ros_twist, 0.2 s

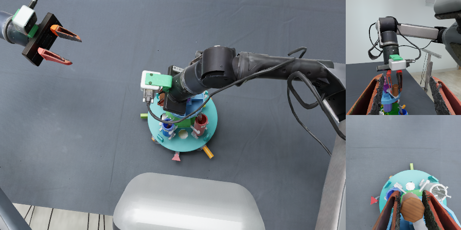R 402 72 284, -2 49 -87, 100 0 -2, 21. L 441 266 423, -31 -94 13, -95 31 1, 46. Camera 159 23 1027, 26 3 -96, 10 -99 0

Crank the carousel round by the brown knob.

right_twist: {linear: {x: 0.047, y: 0.007, z: 0.000}, angular: {x: 0.00, y: 0.00, z: 0.00}}
right_gripper: {position: 0.010}
left_twist: {linear: {x: 0.000, y: 0.000, z: 0.000}, angular: {x: 0.00, y: 0.00, z: 0.00}}
left_gripper: {position: 0.047}
